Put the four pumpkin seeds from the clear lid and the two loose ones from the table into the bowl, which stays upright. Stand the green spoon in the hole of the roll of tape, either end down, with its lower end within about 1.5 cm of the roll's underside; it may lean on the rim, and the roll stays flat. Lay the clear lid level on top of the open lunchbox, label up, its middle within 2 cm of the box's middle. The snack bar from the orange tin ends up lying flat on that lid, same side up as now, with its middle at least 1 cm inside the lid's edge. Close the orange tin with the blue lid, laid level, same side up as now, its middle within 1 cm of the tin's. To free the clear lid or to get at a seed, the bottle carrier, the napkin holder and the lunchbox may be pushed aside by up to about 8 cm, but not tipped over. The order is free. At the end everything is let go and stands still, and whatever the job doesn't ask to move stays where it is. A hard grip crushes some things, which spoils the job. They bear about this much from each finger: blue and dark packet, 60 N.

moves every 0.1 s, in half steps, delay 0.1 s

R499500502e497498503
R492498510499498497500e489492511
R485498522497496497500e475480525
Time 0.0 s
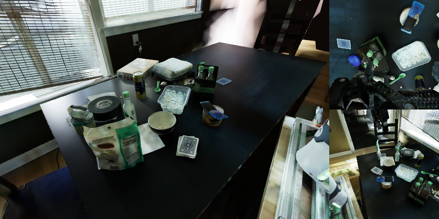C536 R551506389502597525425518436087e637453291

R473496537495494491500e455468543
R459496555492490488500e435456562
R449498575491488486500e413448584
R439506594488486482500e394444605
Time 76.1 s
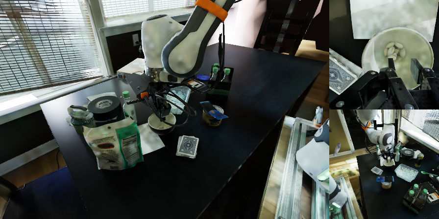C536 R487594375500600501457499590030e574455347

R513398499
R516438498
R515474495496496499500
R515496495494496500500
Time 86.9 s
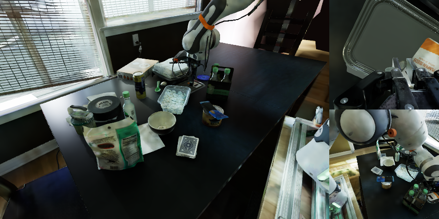C536 R530609469498600501531500595016e581478382

R480368415497468497490
R480398402500470496490
R484428399500472496490
R498454424500480494490
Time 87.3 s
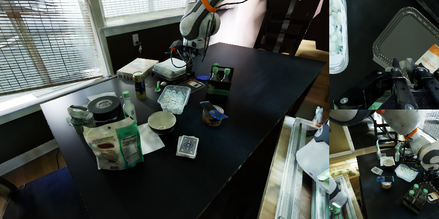C536 R524597456498600499517501599016e582469375

R495468429500480494490
R491474430502478494490
R481476424503476497490
R487476441505480498490
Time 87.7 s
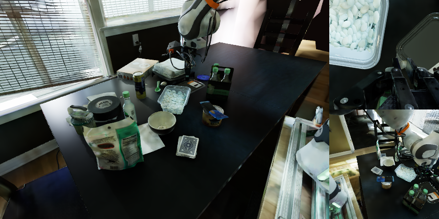C536 R521597447499600498509502600016e582465370

R484474438505480498490
R483474435505480498490
R477474427505476498490
R486474443505482498490
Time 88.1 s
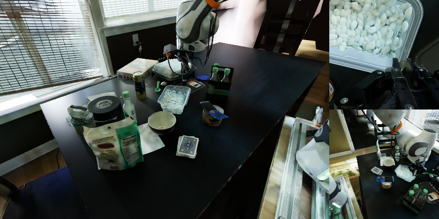C536 R515597436499600498499502600016e581463367

R484474442505480498490
R483474440505480498490
R476476430505476498490
R483476446505480498490
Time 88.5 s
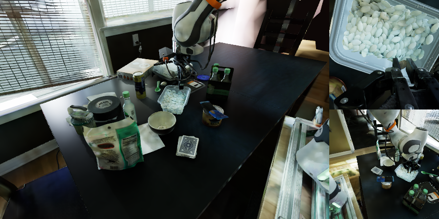C536 R511597425499600497490502599016e580460363

R481476443505480498490
R480476441507478498490
R475476432507476498490
R482476448507482498490
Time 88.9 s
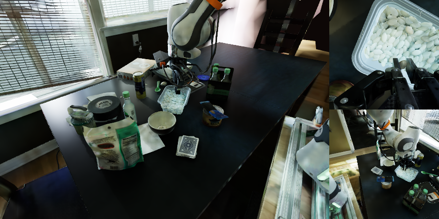C536 R506598414499600498480502598016e579459360

R480476447505480498490
R479476444505480498490
R472478435506478500490
R480478451506482500490
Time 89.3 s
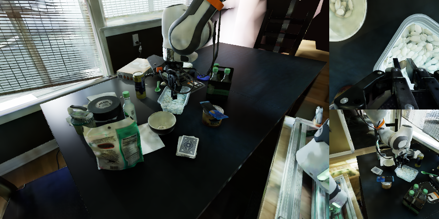C536 R501598404500600497471503596016e578458357

R477478448507480498490
R476478446507480498490
R469480436507478498490
R478480453506482500490
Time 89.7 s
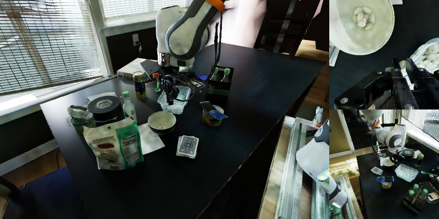C536 R496598393500600497462502592016e576457354

R476488452506482500490
R474496451506480500490
R471502443507478498490
R474502456506484500490
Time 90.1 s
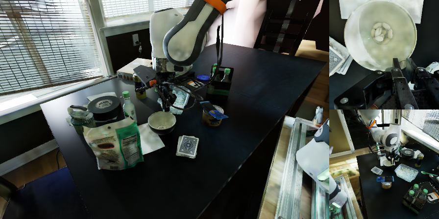C536 R492600383500600498452502588016e574457352

R476516467504486500490
R479526481504488500490
R483532489504490500490
R481532493504492500490
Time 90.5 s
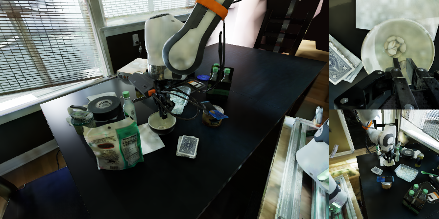C536 R490603376500600498445502584016e572458352

R482522502504494500490
R486516509504496500490
R487512516
R488510521506498502490
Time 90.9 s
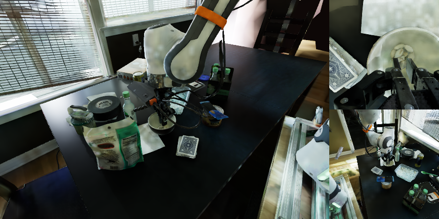C536 R490608373501600497442503581016e569461353

R488508521506500502490
R490508520
R493508517
R494508515
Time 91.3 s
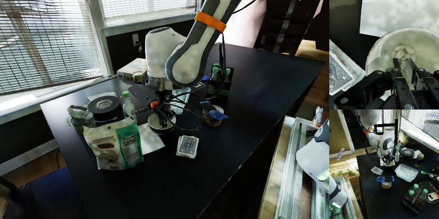C536 R490610373500600497441502581016e568462354

R494504515
R494500515506502500514
R493496517506502500509
R493492517506502500509
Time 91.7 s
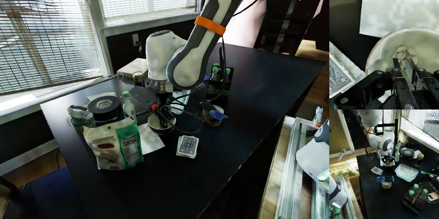C536 R490612373500600498441502581023e568463355

R493492517
R493490517
R492492514
R493492512
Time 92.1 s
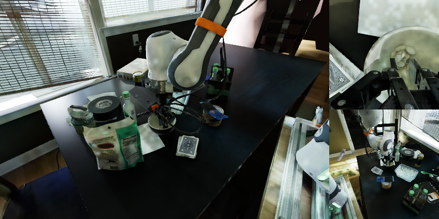C536 R490612374500600499442500581025e568463355

R493492508
R496494505
R499496502
hold
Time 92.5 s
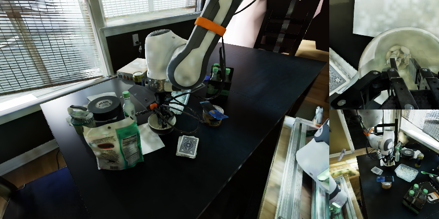C536 R489611375499600500442499581025e567463355

R504498500
R504498500
R504498500
R504498500
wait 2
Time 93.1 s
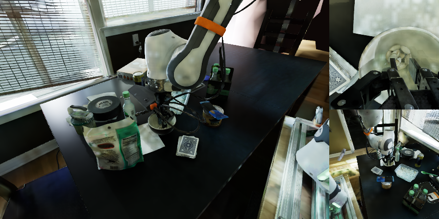C536 R489611375500600500442500581025e568463355

hold
hold
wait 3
R497456514500512506500
R493410528499526513500
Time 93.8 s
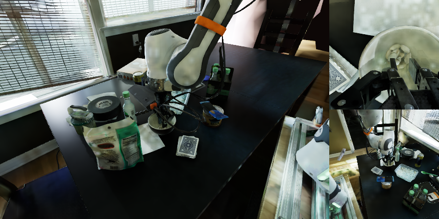C536 R489611376500600501442499582025e569461354

R488390564497536518500
R489388594496542520500
R493422605497538518500
R492458602496532516500
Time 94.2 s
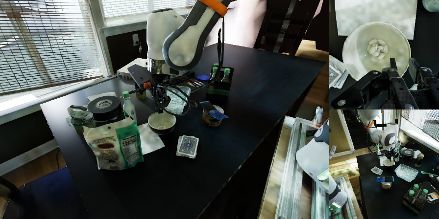C536 R486595388490600503460494591025e575457352

R485484593494528515500
R483500566493520512500
R475506570494520515500
R469512578494522515500
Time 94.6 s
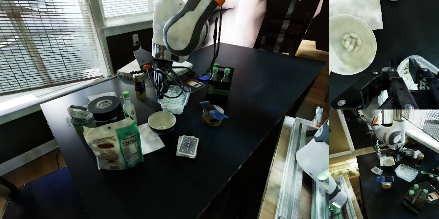C536 R486591400486599504471492595025e578456354

R464512591495526517500
R467514579496522516500
R467516584495524517500
R466516587495526517500
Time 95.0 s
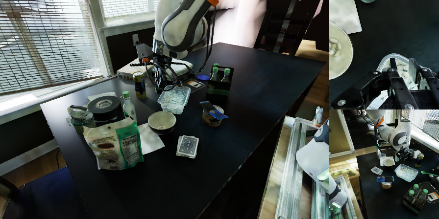C536 R484590411482598505481491598025e577459358

R464514598495528519500
R468514582496522516500
R466514586495524517500
R465514589497526518500
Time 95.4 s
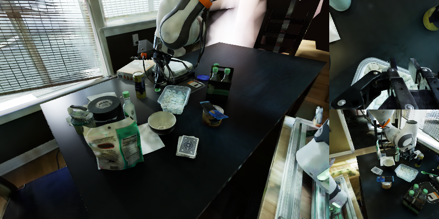C536 R482590423477597507493491599025e576462363

R463512599496528520500
R469514585498524516500
R469514589498524516500
R468514593497526518500
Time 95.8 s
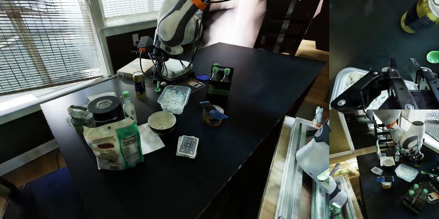C536 R479589434472596510504491600025e575466367

R466514603496528520500
R470514587497524518500
R472516592497524518500
R470516598497526518500
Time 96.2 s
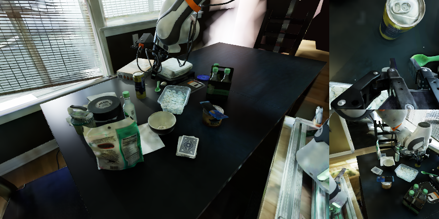C536 R477589446468594513515492599025e574471372

R468514608497530518500
R470514592498524516500
R472520594498524516500
R471526596497526518500
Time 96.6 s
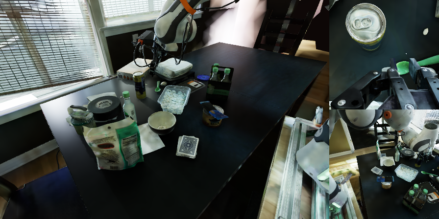C536 R474588458464592516526493596025e572477376

R471528600497528518500
R475528591498524516500
R477538579499522514500
R479544565499520514500
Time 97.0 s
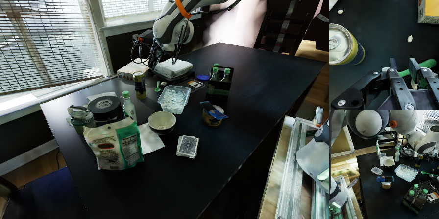C536 R472589469461590520537496593025e570483380

R481548555499520514500e469562518
R484546547499518513500e470558512
R484540541500514511500
R484534537503510510500
